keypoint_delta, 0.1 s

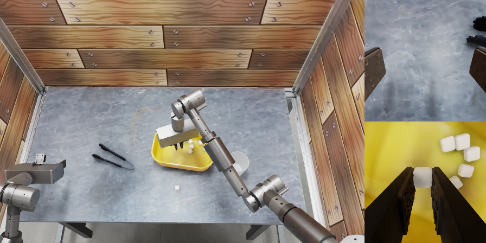R -28 1124 521, -1 100 4, 94 0 33, 14. L -478 1041 412, 2 81 59, 100 -1 -1, 78. Camera 1188, -1 87 49, 100 1 0

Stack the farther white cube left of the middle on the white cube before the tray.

R503466459506500491487500506 L498501500499500499499500499
